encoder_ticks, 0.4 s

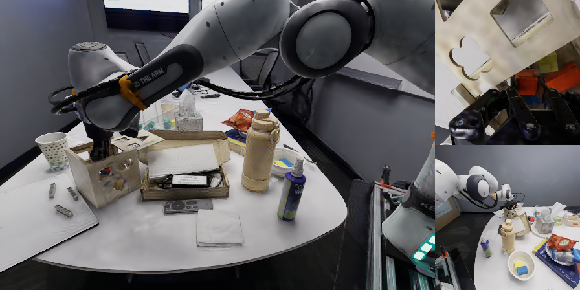R joints 22 63 -1 -56 -13 133 -19, 795 279 86, 28 -6 -96, -70 67 -25, 30. Camera 195 554 443, 50 -74 -45, -82 -57 5
2296,2765,2039,1408,1905,3565,1835,30

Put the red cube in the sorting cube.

2294,2772,2043,1420,1907,3560,1834,0
